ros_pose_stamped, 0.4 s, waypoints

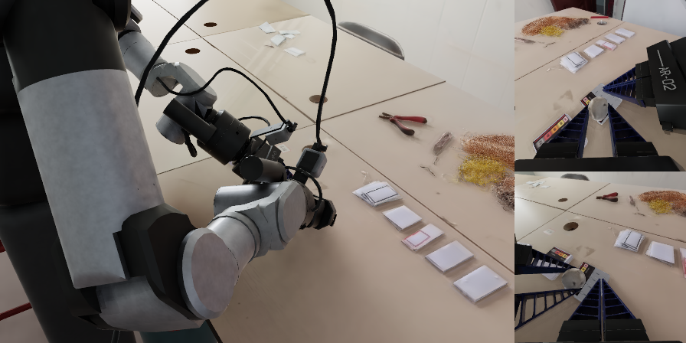R 402 -123 18, 72 42 -56, 50 -87 -1, 5. L 384 -80 26, 58 -59 -55, -71 -70 -1, 34. Camera -47 -659 623, 40 69 -60, 87 -50 0
right_pose: {position: {x: 0.4025, y: -0.1235, z: 0.0176}, orientation: {x: -0.853, y: -0.226, z: -0.454, w: 0.125}}
right_gripper: {position: 0.0049}
left_pose: {position: {x: 0.3844, y: -0.0803, z: 0.0260}, orientation: {x: 0.812, y: -0.343, z: 0.436, w: 0.180}}
left_gripper: {position: 0.0344}

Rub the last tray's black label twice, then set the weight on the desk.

right_pose: {position: {x: 0.3965, y: -0.1281, z: 0.0089}, orientation: {x: -0.859, y: -0.226, z: -0.444, w: 0.120}}
right_gripper: {position: 0.0037}
left_pose: {position: {x: 0.3790, y: -0.0756, z: 0.0203}, orientation: {x: 0.817, y: -0.343, z: 0.427, w: 0.179}}
left_gripper: {position: 0.0203}
